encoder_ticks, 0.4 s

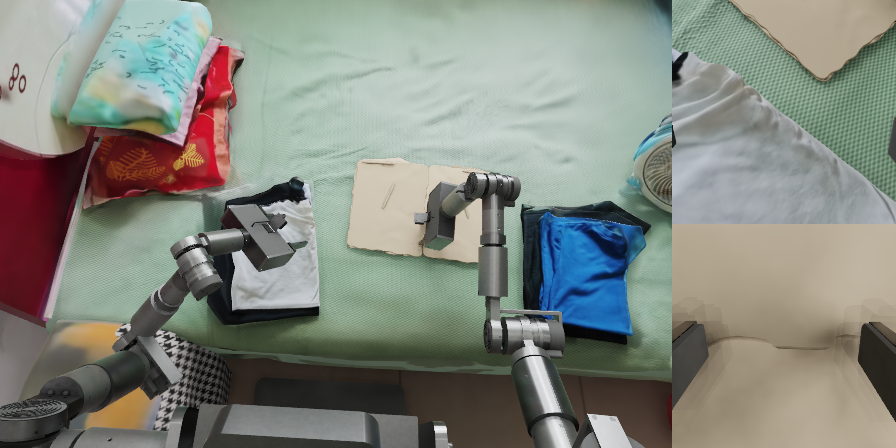R joints 146 -88 -93 -52 16 103 -81, 591 -241 20, 7 21 -98, 99 -10 5, 59. L joints -111 -90 138 -125 -12 92 -10, 500 98 180, 47 -53 -70, -75 -66 0, 80. Camera 42 -40 1194, 43 3 -90, 6 -100 -1
3711,1050,993,1457,2228,3224,1131,59,785,1020,3623,631,1908,3100,1934,80

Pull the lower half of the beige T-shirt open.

3705,1049,991,1455,2226,3217,1132,60,785,1020,3623,631,1908,3100,1934,80
